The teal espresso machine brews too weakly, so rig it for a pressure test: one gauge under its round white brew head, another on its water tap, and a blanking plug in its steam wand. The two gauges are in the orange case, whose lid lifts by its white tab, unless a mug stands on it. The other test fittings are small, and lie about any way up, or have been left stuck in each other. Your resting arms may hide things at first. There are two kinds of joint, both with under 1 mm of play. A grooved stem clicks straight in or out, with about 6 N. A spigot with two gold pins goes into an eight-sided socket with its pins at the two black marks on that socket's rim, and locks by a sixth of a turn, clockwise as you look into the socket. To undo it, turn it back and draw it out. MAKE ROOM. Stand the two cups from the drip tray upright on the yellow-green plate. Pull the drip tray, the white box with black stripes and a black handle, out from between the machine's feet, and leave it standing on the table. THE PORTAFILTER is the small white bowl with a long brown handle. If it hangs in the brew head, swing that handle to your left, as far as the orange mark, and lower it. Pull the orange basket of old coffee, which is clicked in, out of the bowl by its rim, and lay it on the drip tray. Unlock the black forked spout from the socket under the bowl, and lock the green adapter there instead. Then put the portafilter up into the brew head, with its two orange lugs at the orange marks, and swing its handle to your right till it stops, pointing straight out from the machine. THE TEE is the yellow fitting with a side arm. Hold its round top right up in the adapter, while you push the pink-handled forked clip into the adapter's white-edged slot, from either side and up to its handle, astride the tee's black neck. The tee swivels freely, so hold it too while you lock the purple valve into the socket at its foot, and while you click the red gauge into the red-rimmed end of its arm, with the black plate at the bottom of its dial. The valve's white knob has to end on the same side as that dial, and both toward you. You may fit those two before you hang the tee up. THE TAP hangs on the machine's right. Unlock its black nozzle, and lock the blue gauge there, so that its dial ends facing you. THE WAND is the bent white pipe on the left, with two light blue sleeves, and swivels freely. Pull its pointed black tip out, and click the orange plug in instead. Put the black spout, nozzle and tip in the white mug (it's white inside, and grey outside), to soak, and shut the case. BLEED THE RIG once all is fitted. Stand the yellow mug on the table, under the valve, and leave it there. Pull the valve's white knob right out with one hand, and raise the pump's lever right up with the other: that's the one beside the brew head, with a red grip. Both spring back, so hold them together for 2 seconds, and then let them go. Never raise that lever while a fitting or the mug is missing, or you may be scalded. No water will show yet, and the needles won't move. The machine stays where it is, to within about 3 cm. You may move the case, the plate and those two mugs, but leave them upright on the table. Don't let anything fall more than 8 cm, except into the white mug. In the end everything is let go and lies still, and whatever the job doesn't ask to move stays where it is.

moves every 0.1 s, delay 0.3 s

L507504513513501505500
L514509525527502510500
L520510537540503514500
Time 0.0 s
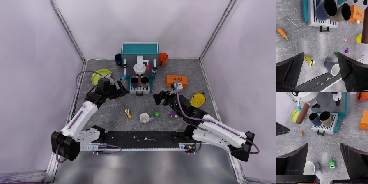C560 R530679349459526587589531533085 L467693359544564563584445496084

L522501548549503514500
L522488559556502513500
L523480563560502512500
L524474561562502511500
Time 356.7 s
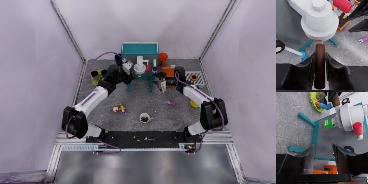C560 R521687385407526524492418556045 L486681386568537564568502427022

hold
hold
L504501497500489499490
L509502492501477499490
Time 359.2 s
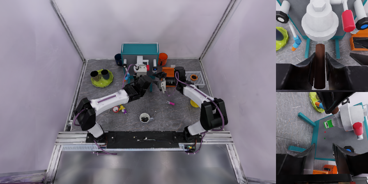C560 R521687385407526524492418556045 L498681381500534594600503499022

L502501503500500501524
L502501503500500501523
L498507500499500503500
L495511498497500505500
L495511498497500505500
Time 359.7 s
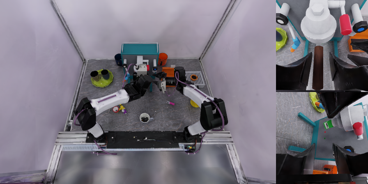C560 R521687385407526524492418556045 L499679382501533595600500499044

L495510498497500505500
L495510497498500504500
L495509497498500504500
L495507498498500503500
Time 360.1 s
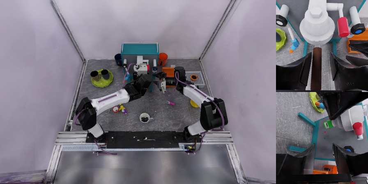C560 R521687385407526524492418556045 L500679383501532595600500499045

L496505498499500503500
L497503499
L498502499
hold
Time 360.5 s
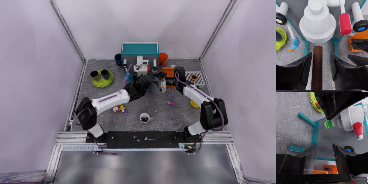C560 R521687385407526524492418556045 L499680382500534594600502499045

L499497500
L500497500
L500497501
L500497501
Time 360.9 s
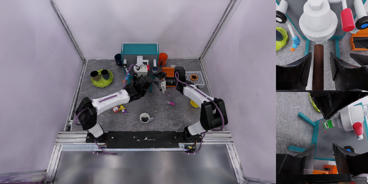C560 R521687385407526524492418556045 L498682382500534594600504499045

L500497501
L500497500
L500497500
L500497500
L500497500
L500497500
L500497500
L500497500
L500497500
L500498500
L500498500
L500498500
L500498500
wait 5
L500489500
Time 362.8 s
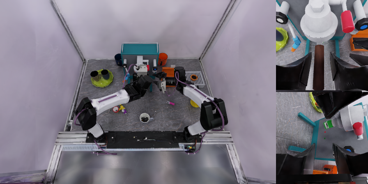C560 R521687385407526524492418556045 L498681382500534594600504499045

L500477500
R501499500 L502469491499501500500
R502498500500501500500 L503462481499503500500
R505495499 L506470457498507502500
R507493498500502500500 L509478437497510504500
R510490497 L513484424497513505500
R511488497500503500500 L512489422496513506500
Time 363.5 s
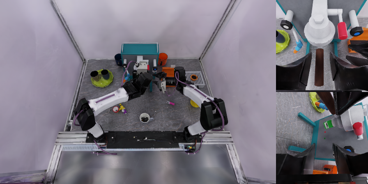C560 R521687385407526524492418556045 L498673381501533594600502498045

R511489497499503500500 L510494424496513506500
R511489498499503500500 L509497425496513507500
R511488499499503500500 L511499426496515506500
R511487499498504500500 L513499427496516506500
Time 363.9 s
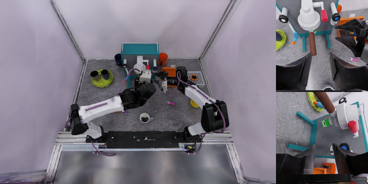C560 R524684384407525527493417555045 L504666358516534593598503482045

R510483501499504500500 L516502429495518505500
R510479503499504500500 L519505430495519505500
R511474506500505500500 L525513433494523505500
R512471508500506500500 L532521435493527506500
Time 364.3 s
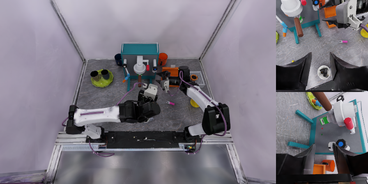C560 R527682383408526530495417556045 L512665331535538586592506460045

R513468510499508501500 L544533444492534507500
R514465512499509501500 L555544450491540507500
R517462515498510501500 L564554468490546507500
R520461517498510501500 L571553481490549505500
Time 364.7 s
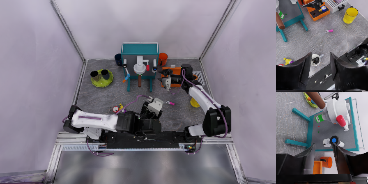C560 R530676385409526533496417555045 L517665315551541575582504442045

R523464516498510501500 L572549504491548502500
R524469516497509501500 L570545513492549500500
R524476514496508501500 L563542520494548498500
R524479514495508501500 L557538524495547497500
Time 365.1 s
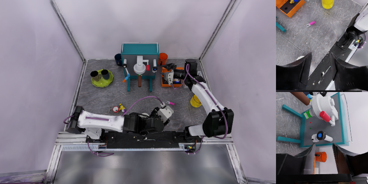C560 R535665389412524541501415553045 L531681310569552550557503418045

R524483514495507501500 L550536527497544495500
R523486514494506501500 L547531530498542494500
R523488513495505501500 L543526533499540491500
R522488511495504501500 L539525536500538490500
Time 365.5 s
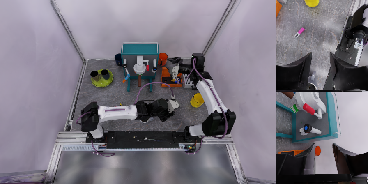C560 R542655393416523549506414551045 L544697325578559522528498404045

R520489509496503501500 L534529536501536490500
R518488508497502501500 L529533536501535491500
R516489508497501501500 L525536534501534492500
R516490507 L520539533500533494500
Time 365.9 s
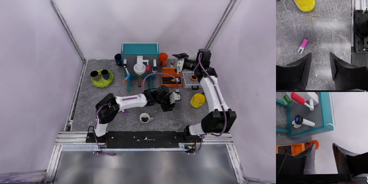C560 R550651397420524554510416553045 L554710342582557499501496400045

R510493505498499501500 L511529514498526496500
R504498503498498502500 L504519495495520498500
R498500500498497502500 L498509478493515500500
R497500500498497502500 L502500477494512498500
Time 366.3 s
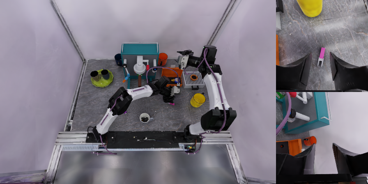C560 R556647399422525558512416553045 L562720360583553483478503402045

R497500501498497501500 L504499480494509498500
R497500501499497501500 L503501481494508499500
R498499501 L503501483494507499500
R498499501 L503502486495505500500
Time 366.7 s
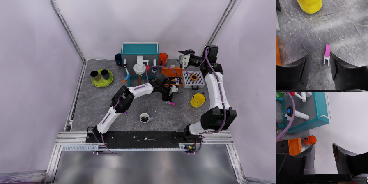C560 R557647399422525557512416554045 L561723362582553477471503404045

R499498500 L501505490496503500500
R500498500 L499505495497502501500
L499503499
L499502501
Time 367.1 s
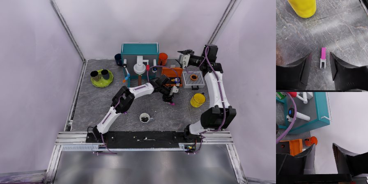C560 R557647400421525555512417555045 L562723359581550470465500406045

L500500503
L500498503
L500498503
L500498503
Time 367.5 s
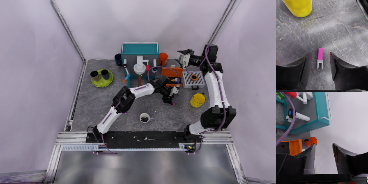C560 R556647400420525555512417554045 L562724357580550467464497407045

L500498503
L500498502
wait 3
L500508501501500500489
L501514500501500500489
L501519500501501500491
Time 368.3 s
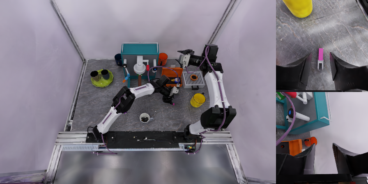C560 R557647400420525555512417554045 L562724357580550468464498407045

L500523501
L499525501
L499523500
L499520499
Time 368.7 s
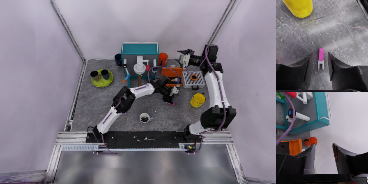C560 R557647400420525555512417554045 L562725357580550468463499407034

L500519499
L500519499
L499518499
L499516499
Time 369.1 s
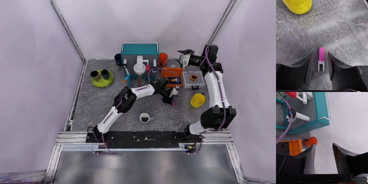C560 R557647400420525555512417554045 L563729357580551467463498407034

L498513499
L499511499
L498511499
L498511498
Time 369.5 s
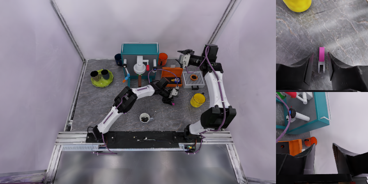C560 R557647400420525555512417554045 L563731358580550467463499407034

L498510499
L499506499
L500502500
hold
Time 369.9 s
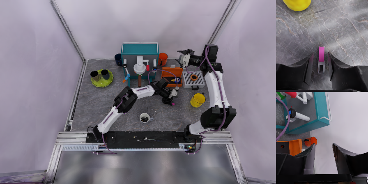C560 R557647400420525555512417554045 L562733357580550467463499407034

hold
L499499500499500500466
L499499500499500500465
L499500500499500500478
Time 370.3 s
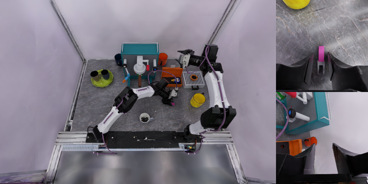C560 R557647400420525555512417554045 L562734357580550467463499407034

L500500499499500500487
L500500498499500500487
L500500499499500500487
hold
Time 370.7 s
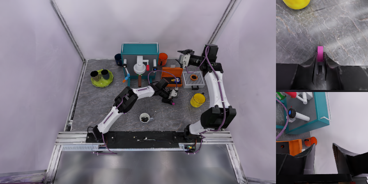C560 R557647400420525555512417554045 L562734357580550467463499407013

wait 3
L499482497
L498465494
L494459482500497500490
L489453472501495500490
L488448464504493499490
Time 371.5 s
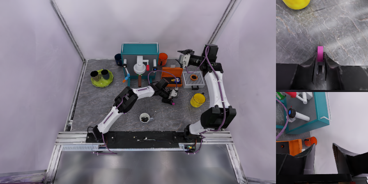C560 R557647400420525555512417554045 L562734357580550467463499407013

L500450478507494496490
L501452483509492494490
L497458486508489495490
L487463479507487497490
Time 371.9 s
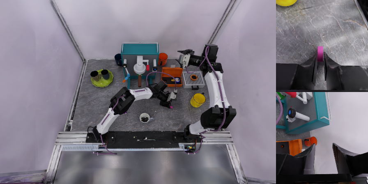C560 R557647400420525555512417554045 L556729347578553466464492407013

L494462490507489496490
L496455489508489494490
L493455491508488494490
L482459485507486497490
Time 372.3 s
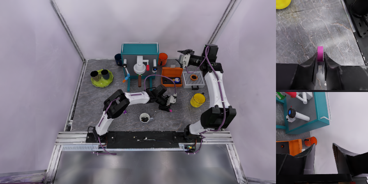C560 R557647400420525555512417554045 L552723337579555471470493405013

L488462490507488496490
L487458494507488495490
L481460498506487495490
L471463496505486497490
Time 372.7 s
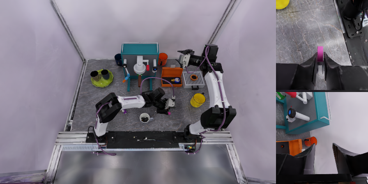C560 R557647400420525555512417554045 L547716330580555477476495403013

L480466498505488497490
L478466502505489497490
L471472505504489499490
L459477506503487501490
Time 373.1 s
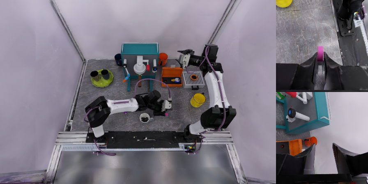C560 R557647400420525555512417554045 L540709326582555485484497401013

L467479506503489501490
L468481515503490499490
L465488523502490500490
L456496528501490501490
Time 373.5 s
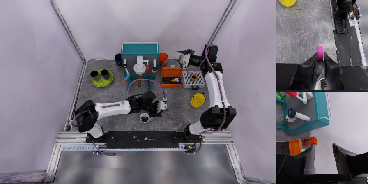C560 R557647400420525555512417554045 L532702323584554490489499401013

L466494520501493501490
L472495519502497499490
L474501522502499498490
L469510528
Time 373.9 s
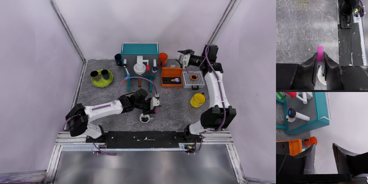C560 R557647400420525555512417554045 L521700329584554498499498400013

L470515533502499498490
L478515531503502496490
L486513526504503495490
L493516526505503495490
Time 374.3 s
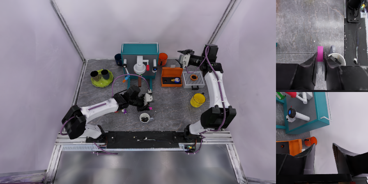C560 R557647400420525555512417554045 L512703336584555501504495400013

L497517526505503495490
L499517528506503495490
L499518530506502495490
L501517529507502495490
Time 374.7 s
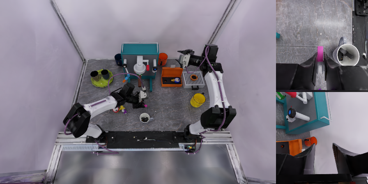C560 R557647400420525555512417554045 L505712344584554500504493400013

L502517527507502495490
L504516526507502495490
L503515525507501495490
L503508520507501495490
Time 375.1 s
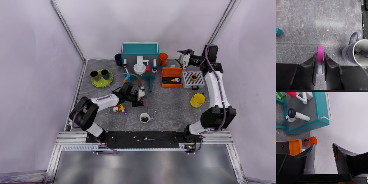C560 R557647400420525555512417554045 L504719350585553499504492400013

L503506518507501496490
L504505516507501496490
L503507515506501497490
L502505514505501497490
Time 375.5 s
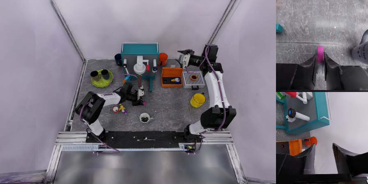C560 R557647400420525555512417554045 L504726355586552499504492400013

L501503512505501497490
L502501510505501497490
L502502509505501497490
L502504508505500498490
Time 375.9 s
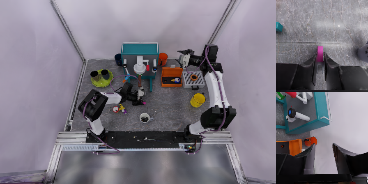C560 R557647400420525555512417554045 L504730357586551499503493400013

L501506507505500498490
L501504507504500499490
L501501508504500499490
L501498508504500499490
